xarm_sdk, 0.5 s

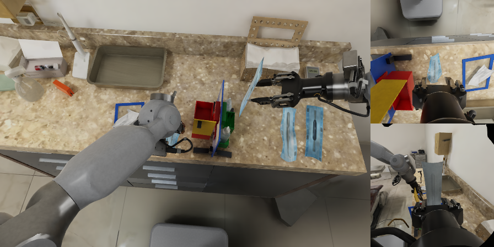R 542 -137 287, 17 85 -50, 99 -16 6, 46. L 513 102 65, 34 0 -94, 4 100 1, 58. Camera 176 24 821, 43 3 -90, 8 -100 0
right.set_servo_cartesian([542.4, -137.2, 287.0, 173.1, -59.7, 86.9])
right.set_gripper_position(446)
left.set_servo_cartesian([512.6, 102.2, 65.2, 179.2, 19.7, 177.3])
left.set_gripper_position(562)

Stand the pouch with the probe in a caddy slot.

right.set_servo_cartesian([543.7, -127.0, 250.9, 179.5, -62.7, 87.0])
right.set_gripper_position(0)
left.set_servo_cartesian([512.9, 97.6, 66.0, 180.1, 19.8, 177.3])
left.set_gripper_position(568)
